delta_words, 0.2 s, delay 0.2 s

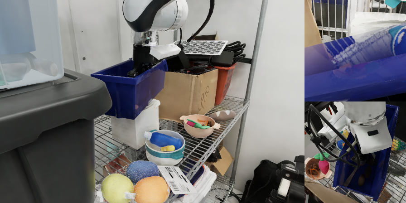R -45 206 638, -10 99 9, -54 2 -84, 19. Camera 380, 0 36 93, 100 1 0

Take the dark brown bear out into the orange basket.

R right 1 near 2 tipaway 0 close 19
